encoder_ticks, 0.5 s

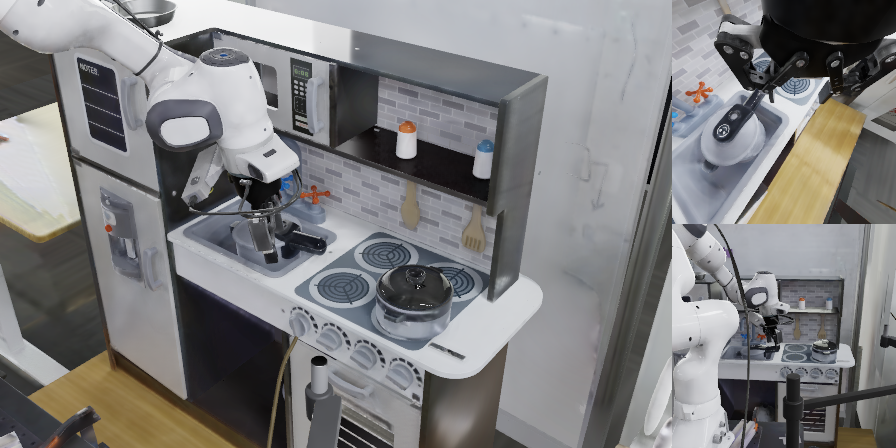R joints 43 40 -57 -122 54 145 8, 588 -151 80, 18 -8 -98, -83 -55 -11, 78. Camera -218 -887 778, 68 52 -52, 60 -80 0
2540,2506,1404,665,2662,3693,2143,78

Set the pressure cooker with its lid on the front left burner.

2489,2590,1433,803,2711,3637,2402,77
